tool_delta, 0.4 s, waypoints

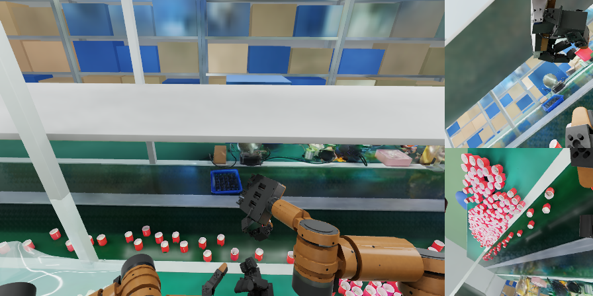R 163 549 541, 61 79 8, -3 12 -99, 11, tips -99 -79 144, -98 -114 141, -51 -97 129, -37 -90 43, -19 -109 35. L 43 619 415, -9 -8 99, 99 -5 9, 48, tips -95 75 148, -102 123 151, -77 140 150, -37 91 43, -18 109 35. Base. Camera 751, 0 45 89, 100 -1 0

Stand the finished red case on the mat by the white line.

R461565449502500498497t499499499i500499500m500500500r500500500l500500499 L499535496501499499499t500500500m500500500l500500499 B500500500
